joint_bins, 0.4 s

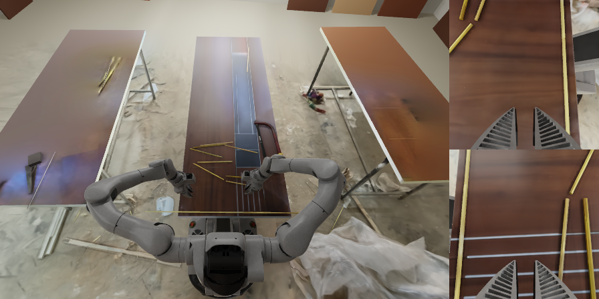R joints 37 -45 -148 -114 64 -26 28, 437 -141 53, 1 28 -96, 100 -5 0, 24. L joints -32 71 136 -125 -39 37 -45, 404 197 75, 0 -30 -96, -100 -4 1, 25. Camera -179 18 1380, 57 -1 -82, 0 -100 2

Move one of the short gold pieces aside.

105 131 146 169 119 145 150 55 135 130 126 177 136 81 103 56
